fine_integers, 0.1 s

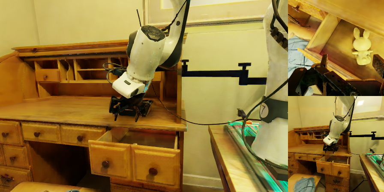R 460 -125 46, 41 -34 -85, -83 -52 -19, 74. Camera 238 407 246, 26 -95 -18, -97 -26 -2
45951,-12542,4639,25256,-14865,8317,7401

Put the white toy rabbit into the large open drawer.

45421,-12756,4545,25148,-14690,8107,7423
